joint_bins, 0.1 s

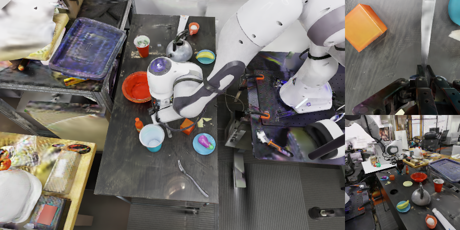R joints 31 34 -18 -114 15 147 74, 588 142 70, 0 0 -100, 95 32 0, 7. Camera 524 568 943, 3 -44 -90, -100 -5 -1

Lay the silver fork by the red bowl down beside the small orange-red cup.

128 127 128 127 128 128 128 0
